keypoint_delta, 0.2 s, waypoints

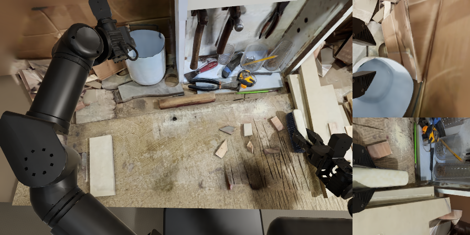R 502 809 247, -2 62 79, 100 -1 3, 35. L -207 612 507, -19 85 48, 93 0 37, 47. Camera 864, -1 93 36, 100 1 0

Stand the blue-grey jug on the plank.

R499501501533498500464499499 L500500500496500498504500501
